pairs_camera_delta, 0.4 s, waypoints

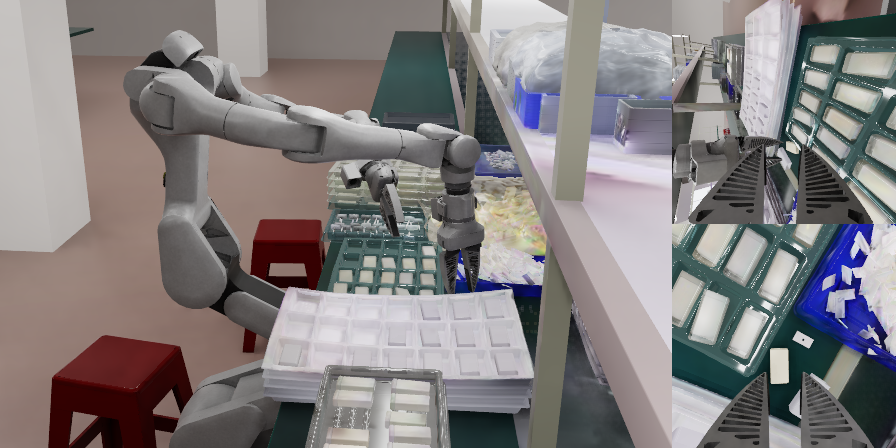R 286 147 1789, 9 92 38, 92 -23 32, 42. L 149 3 1918, 23 76 -61, -14 65 75, 45. Camera 808, 0 -94 -34

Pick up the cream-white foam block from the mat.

R: position x=-7 y=+23 z=+11 rotation rx=-0.4 ry=-0.7 rz=-0.3 grip=+1 | L: rotation rx=-0.1 ry=+0.0 rz=+0.1 grip=+1
